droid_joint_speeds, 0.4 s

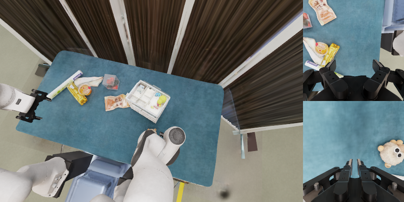R joints -21 5 -1 -155 -1 161 120, 376 -403 70, 0 -1 -100, 10 99 -1, 12. L joints 0 -40 0 -152 0 113 46, 337 247 322, 1 1 -100, -100 2 -1, 85. Camera 330 -305 956, 28 8 -96, 26 -97 0

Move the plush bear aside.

[0.00, -0.19, 0.10, -0.14, -0.08, 0.00, -1.03, 0.62, 0.00, 0.00, 0.00, 0.00, 0.00, 0.00, 0.00, 0.00]
